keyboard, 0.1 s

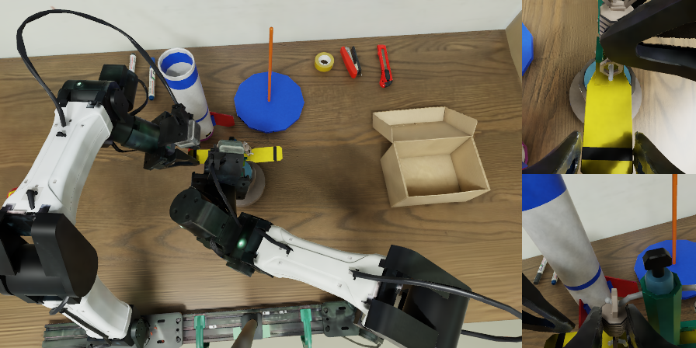R -84 613 270, -9 26 96, 97 23 3, 14. L -142 649 278, 70 71 -3, 1 -5 -100, 29. Camera 835, 0 94 34, 100 0 0

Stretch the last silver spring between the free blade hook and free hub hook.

R> x14 L> x11
